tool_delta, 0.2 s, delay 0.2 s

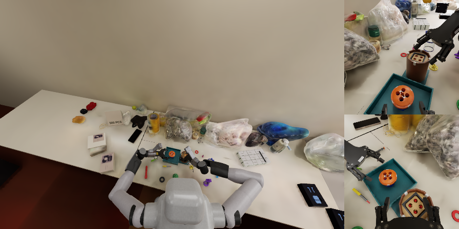R 130 1134 487, -46 64 61, 80 0 60, 70. L -19 1180 522, 83 50 22, 26 0 -97, 70. Camera 1269, 2 76 65, 100 -2 0

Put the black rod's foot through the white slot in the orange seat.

R500500500500500500499 L498496498497497507459
